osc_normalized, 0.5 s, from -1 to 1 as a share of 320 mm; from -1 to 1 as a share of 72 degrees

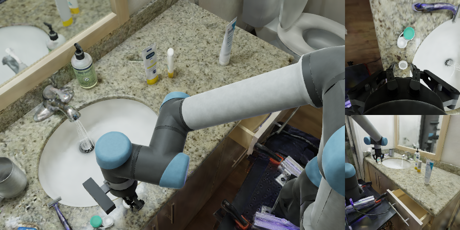R 426 293 32, 0 1 -100, 97 -23 0, 48. Camera 144 503 921, 31 -48 -82, -84 -54 0

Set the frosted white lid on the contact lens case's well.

[0.000, 0.000, -0.005, 0.000, 0.000, 0.000, -0.13]
